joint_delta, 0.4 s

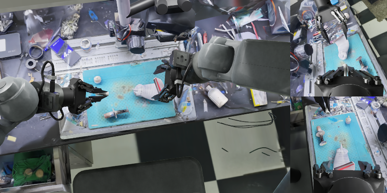R joints 64 54 -127 109 85 -11 -20, 435 -92 75, 10 45 -89, 98 -21 1, 74. L joints -3 -29 49 -113 -19 17 44, 417 51 117, 16 -67 -73, -91 18 -37, 12. Camera 115 -22 1209, 25 -3 -97, -13 -99 0

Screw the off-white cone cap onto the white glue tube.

R493493504528497493530501 L500500500500500500500488
